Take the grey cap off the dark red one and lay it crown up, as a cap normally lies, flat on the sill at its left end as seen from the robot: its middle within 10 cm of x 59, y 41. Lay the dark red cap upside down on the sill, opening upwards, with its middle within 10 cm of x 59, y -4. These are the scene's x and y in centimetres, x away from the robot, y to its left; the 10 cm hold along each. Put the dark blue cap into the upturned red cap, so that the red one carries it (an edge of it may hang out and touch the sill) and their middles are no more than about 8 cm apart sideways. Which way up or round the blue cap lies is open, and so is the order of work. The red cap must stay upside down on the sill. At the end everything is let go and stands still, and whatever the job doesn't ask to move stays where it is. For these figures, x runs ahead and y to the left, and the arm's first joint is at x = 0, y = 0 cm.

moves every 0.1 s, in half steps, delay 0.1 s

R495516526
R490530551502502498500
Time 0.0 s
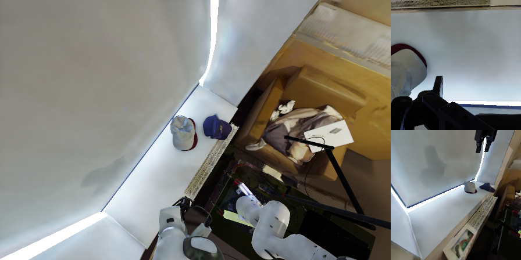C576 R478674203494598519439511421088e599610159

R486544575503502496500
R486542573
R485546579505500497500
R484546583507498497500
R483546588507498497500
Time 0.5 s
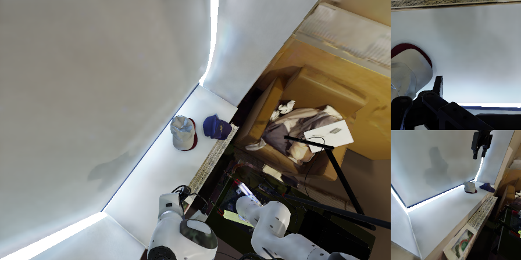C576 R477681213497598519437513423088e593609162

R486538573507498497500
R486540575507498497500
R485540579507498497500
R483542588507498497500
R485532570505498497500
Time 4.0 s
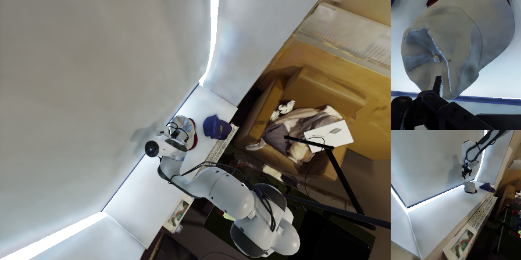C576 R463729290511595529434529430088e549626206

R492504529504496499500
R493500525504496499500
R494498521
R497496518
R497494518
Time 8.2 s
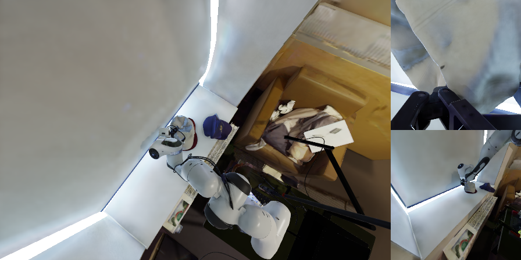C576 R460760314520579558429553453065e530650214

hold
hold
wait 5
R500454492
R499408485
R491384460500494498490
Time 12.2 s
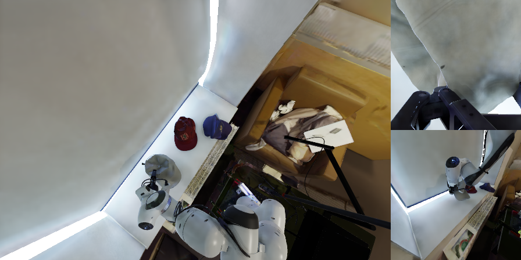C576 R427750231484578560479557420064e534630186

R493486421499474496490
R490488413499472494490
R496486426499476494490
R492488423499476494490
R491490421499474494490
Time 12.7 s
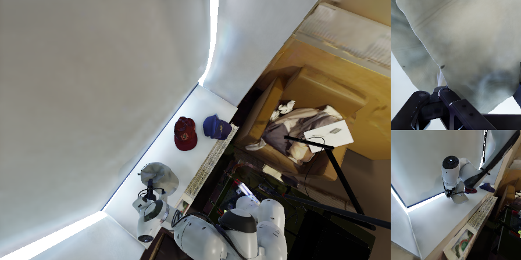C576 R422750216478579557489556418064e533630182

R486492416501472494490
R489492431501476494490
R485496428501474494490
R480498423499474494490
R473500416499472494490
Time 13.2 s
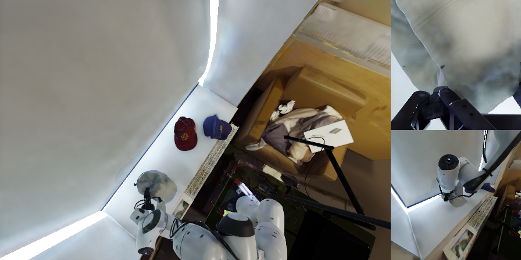C576 R419751202473579554500557418064e532631179

R475498430499476496490
R471498427501474496490
R468500425501472496490
R464500414501470496490
R471500429501476496490
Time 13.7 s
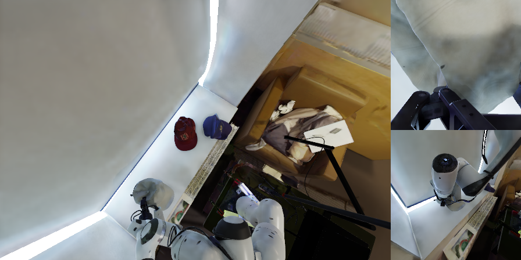C576 R415752188467580550512556418064e531632176

R467506427501476496490
R465510426501476496490
R463512428501476496490
R461528427501480496490
R460536431501484496490
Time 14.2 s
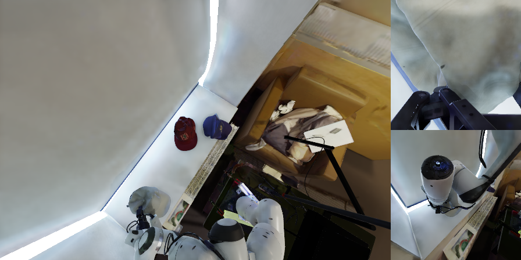C576 R410754174463581546522556420064e527636173

R463536446501488496490
R467536457503490496490
R471532468503492496490
R474528477504494499490
R477522481504496499490
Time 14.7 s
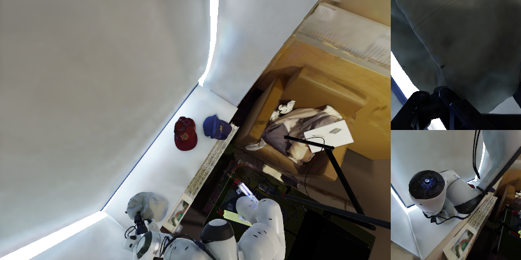C576 R405763164461581543526555420064e522643170

R482514486
R487508491
R491506494
R492506499
R494506499
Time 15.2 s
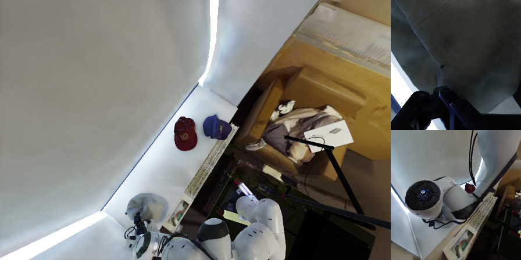C576 R403768161461582543528554421064e519647169

R494506499
R496504499
R496502499502500500525
R498500500502500500525
R498498500502500500525
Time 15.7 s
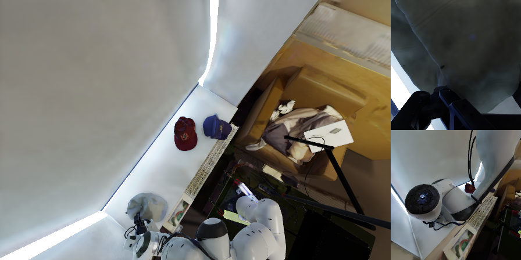C576 R402769161461581543528555421067e518649169

R498496500502500500518
R498494500502498500509
R498492500
R500492500
R500494500
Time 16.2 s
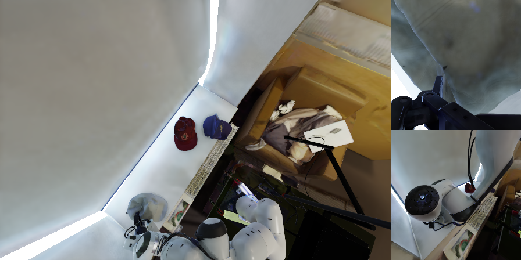C576 R402770161461581543528555421088e517650169

R502494500
R502494502
R502496502
R504496503
R504496503
R504496501
R504496501
R504496501
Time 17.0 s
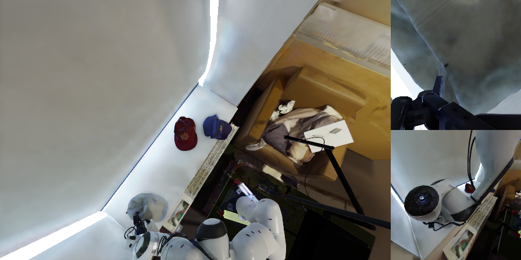C576 R401769161461581544528556422088e517649168

R504498501
R504500501
R506500501
R506502499
R506502501
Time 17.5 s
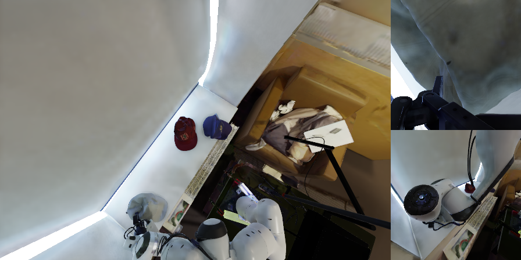C576 R401769161461581544528556422088e518649168

R504500501
hold
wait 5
R518460483
R533418466
R552392485
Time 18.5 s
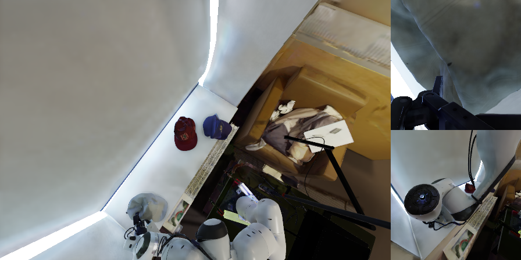C576 R402767161460581544529556422088e519647168

R567378511
R579388556
R584402591
R579426601497504495500
R570444591493504497500
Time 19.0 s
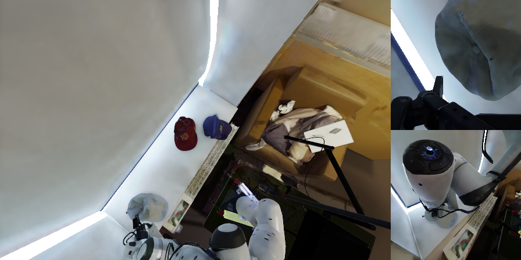C576 R411747167460579546528558424088e531632170

R559458574491504496500
R543474543490502498500
R537478542490504498500
R534480547488504500500
R533478561486506499500
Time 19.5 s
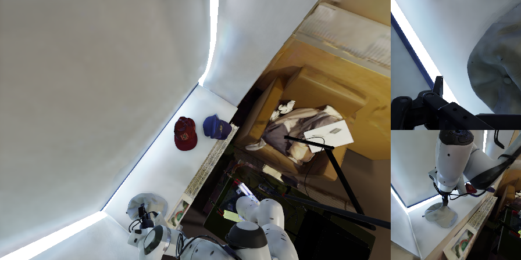C576 R420739183463580546526557422088e541623175

R523482549488506500500
R524484557488508500500
R523488559485510501500
R526492566484512501500
R518492554485508501500
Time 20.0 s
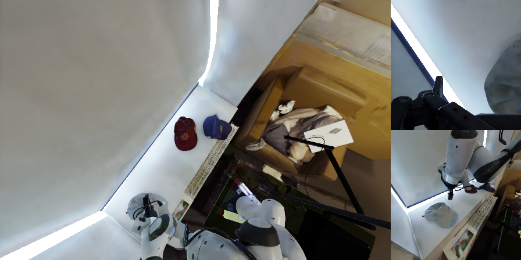C576 R427737196467583545521553418088e547620179

R517494558485510501500
R519494561485510501500
R521494569484512501500
R513494551485510501500
R514494556485510501500
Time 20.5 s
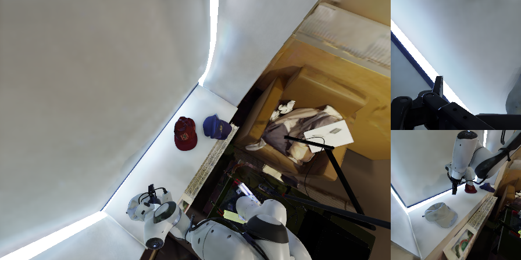C576 R432736210472586542515547413088e550618182

R513494558485510503500
R517494568485512503500
R511494559487510504500
R512492563487512504500
R514492566485512503500
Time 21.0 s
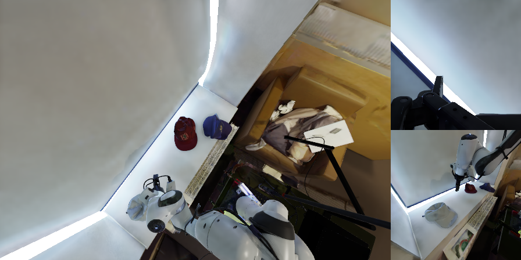C576 R438736224476589539508542410088e553617186

R517492572485514503500
R509492559487510504500
R508494563487510504500
R510494567487510504500
R510494577487512504500
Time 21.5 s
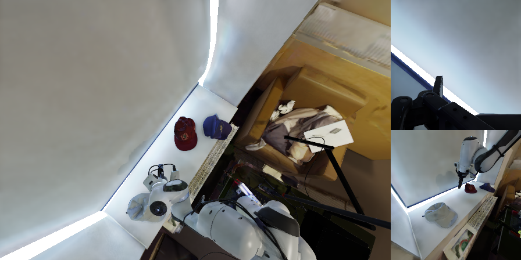C576 R444736237481592535500536407088e555617189

R504492566489510504500
R501490569489512504500
R500490573487512504500
R502490584487514504500
R495494566489510502500
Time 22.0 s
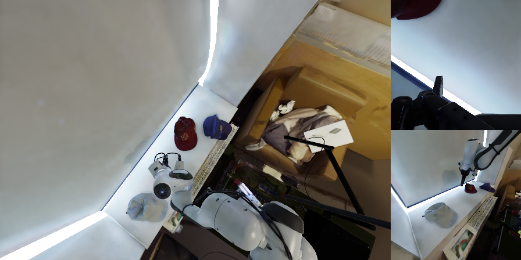C576 R450735250483594530492529405088e556617192

R497498571490512500500
R496502575488514500500
R498502585486516499500
R494504576488512500500
R495504580488512500500
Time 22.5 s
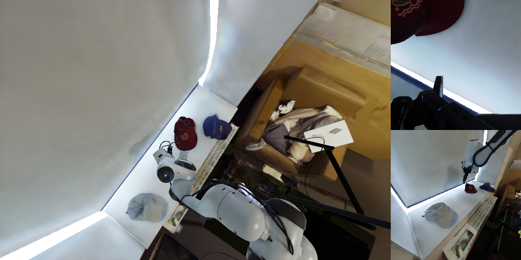C576 R455734264486595527483525405088e557618196

R494506582486512499500
R497506591486514499500
R491504578487512502500
R492506582487512502500
R496506585485514501500
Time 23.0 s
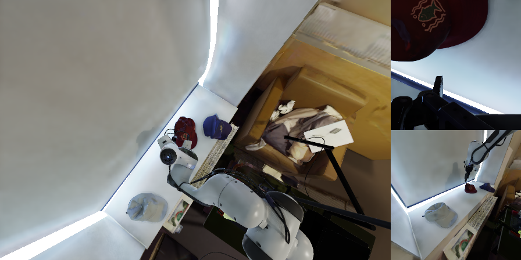C576 R461733278489597523475519405088e557620201

R498506593484516501500
R493506580487512502500
R492506584487512502500
R494508586485512501500
R498506595484514501500
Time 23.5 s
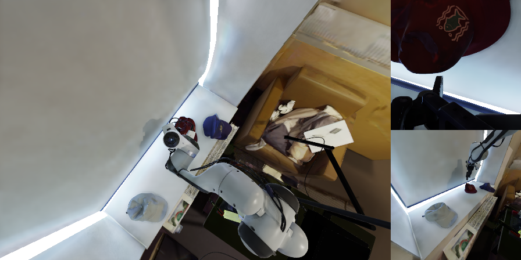C576 R466733291492598518467514407088e556623208

R491506578487512502500
R492508582487512502500
R492510584485512501500
R495508591485514501500
R492508584487512504500
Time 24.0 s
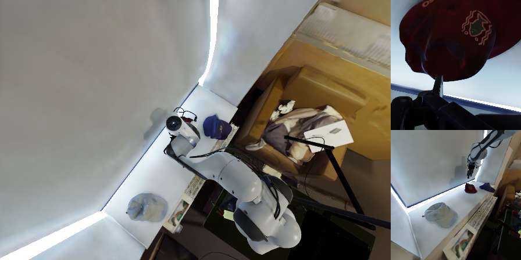C576 R471732304495599512459509409088e554628215

R491510580487510504500
R488512571489510504500
R486512562489508504500
R485512556491508504500
R485510548491506504500
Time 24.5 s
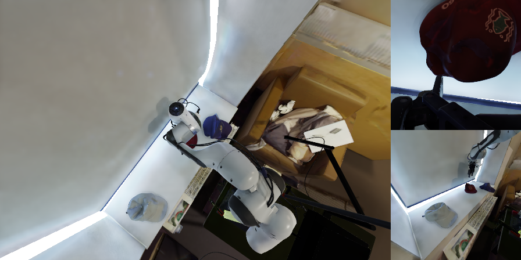C576 R474732316496600508453505412088e553635222

R484510542491506504500
R485510538493504503500
R483510535493504503500
R485510534493504505500
R486510532493504505500
